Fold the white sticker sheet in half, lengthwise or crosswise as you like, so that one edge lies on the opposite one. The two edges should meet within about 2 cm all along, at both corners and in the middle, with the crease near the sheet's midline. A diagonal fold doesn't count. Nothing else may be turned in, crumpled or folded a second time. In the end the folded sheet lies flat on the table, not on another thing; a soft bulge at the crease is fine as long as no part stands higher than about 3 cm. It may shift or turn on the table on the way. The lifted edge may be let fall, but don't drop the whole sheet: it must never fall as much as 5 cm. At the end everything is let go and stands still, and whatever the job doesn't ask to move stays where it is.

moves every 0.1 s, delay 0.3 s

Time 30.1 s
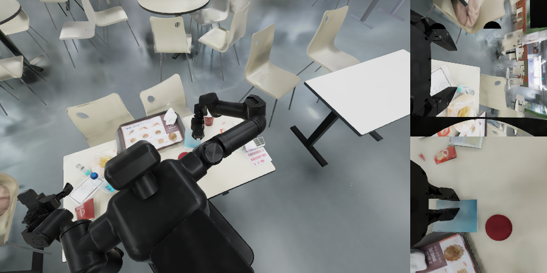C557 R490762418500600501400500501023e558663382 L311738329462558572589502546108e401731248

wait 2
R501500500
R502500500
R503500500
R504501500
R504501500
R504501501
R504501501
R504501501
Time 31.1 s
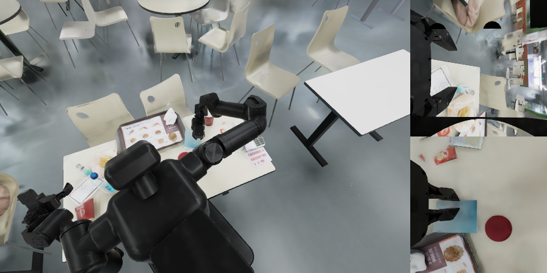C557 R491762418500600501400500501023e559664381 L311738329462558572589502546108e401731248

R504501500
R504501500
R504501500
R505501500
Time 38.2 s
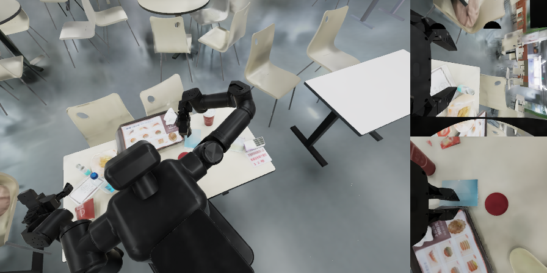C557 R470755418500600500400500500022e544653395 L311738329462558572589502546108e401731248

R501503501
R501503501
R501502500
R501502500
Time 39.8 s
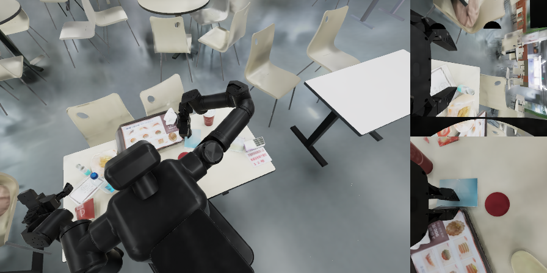C557 R470758418501600500400501500022e543653395 L311738329462558572589502546108e401731248

R500499501500500500492
R500499500500500500492
R500500500500500500492
hold
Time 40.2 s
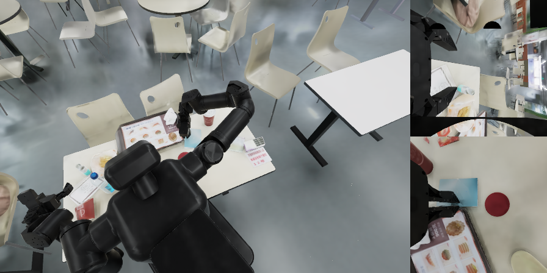C557 R470758418501600500400501500009e543653395 L311738329462558572589502546108e401731248

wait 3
R502500500
R504500500
R505500500
R505500500
R504500500
R504500500
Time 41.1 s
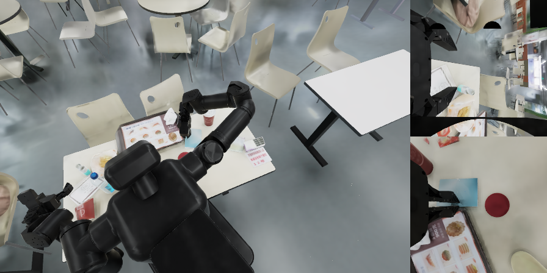C557 R471757418500600500400500500009e544653395 L311738329462558572589502546108e401731248

R503500500
R503500500
R503501500
R502501500
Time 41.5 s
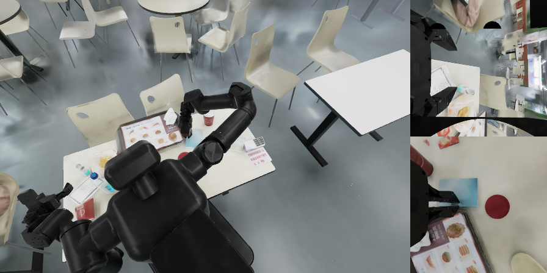C557 R473757418500600500400500501009e546654394 L311738329462558572589502546108e401731248

R502502500
R503502500
R504502500
R503502500
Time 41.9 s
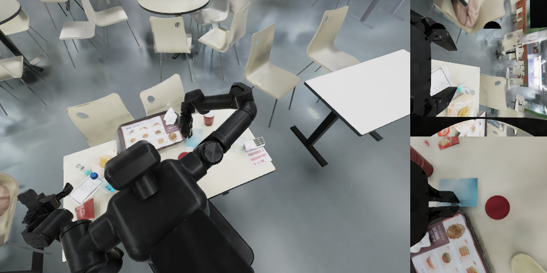C557 R473758418500600500400500500009e546654393 L311738329462558572589502546108e401731248

R503502500
R503503500
R503503499
R503502499
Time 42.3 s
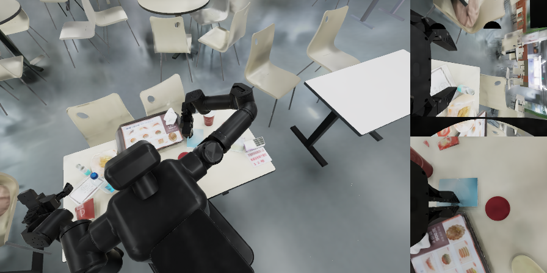C557 R474758418500600500400500500009e547655393 L311738329462558572589502546108e401731248

R502502499
R502501499
R501501499
hold
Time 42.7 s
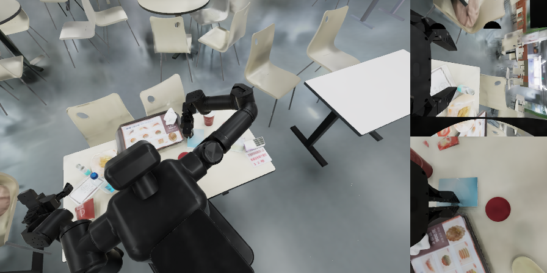C557 R475758418500600500400500500009e547655393 L311738329462558572589502546108e401731248

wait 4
R500500500500500500514
R500500500500500500514
R500500500500500500511
R500500500500500500505
hold
hold
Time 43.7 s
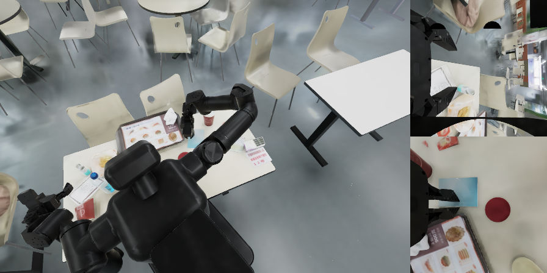C557 R475759418500600500400500500021e547655393 L311738329462558572589502546108e401731248

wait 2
R500491500500500500509
R500482500500500500509
R498471501500500501516
R497464502500500502513
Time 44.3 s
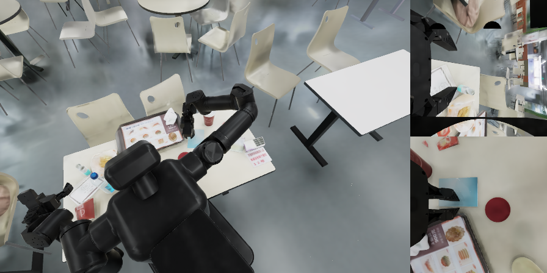C557 R476758418502600500400502500023e548655392 L311738329462558572589502546108e401731248

R496467503501500502508
R497474503
R498486501
R498495501
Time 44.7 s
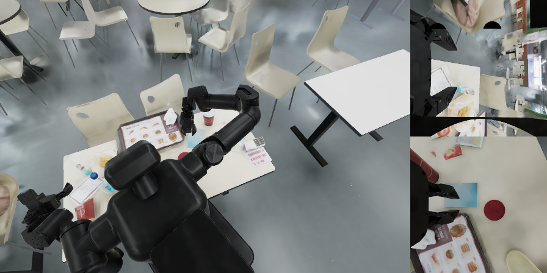C557 R476746418501600500400501500039e551657389 L311738329462558572589502546108e401731248

hold
hold
hold
hold
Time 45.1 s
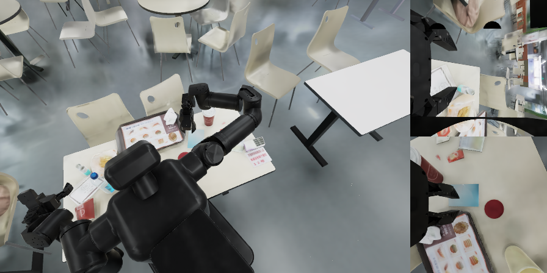C557 R475743418501600500400501500039e552657388 L311738329462558572589502546108e401731248

hold
hold
hold
hold
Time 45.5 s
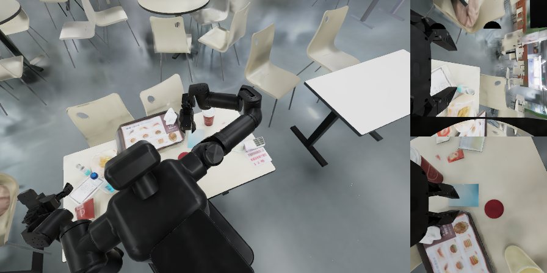C557 R475743418500600500400500500039e552657388 L311738329462558572589502546108e401731248

hold
hold
hold
hold
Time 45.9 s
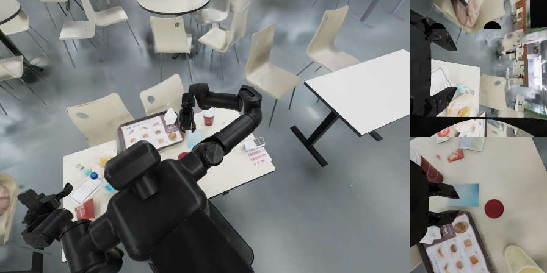C557 R475743418500600500400500500039e552657388 L311738329462558572589502546108e401731248

hold
hold
hold
hold
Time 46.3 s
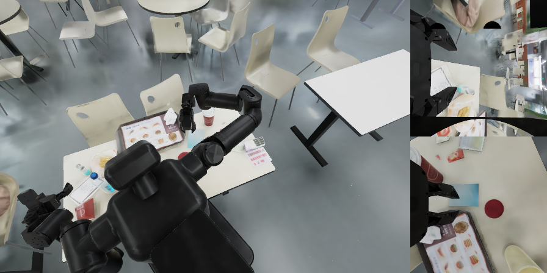C557 R475743418500600500400500500039e552657388 L311738329462558572589502546108e401731248

done
